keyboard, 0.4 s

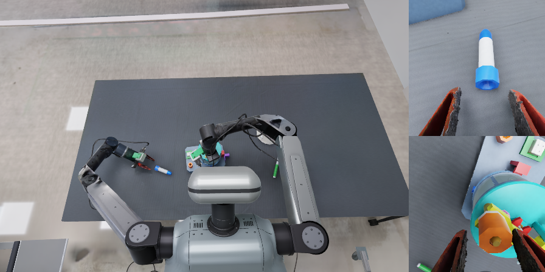R 3 986 336, 0 100 1, -43 -1 90, 35. L -314 1152 340, 78 55 -30, -36 1 -93, 42. Camera 1189, -2 92 40, 100 2 0

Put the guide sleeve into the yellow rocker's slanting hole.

R> r49 z25
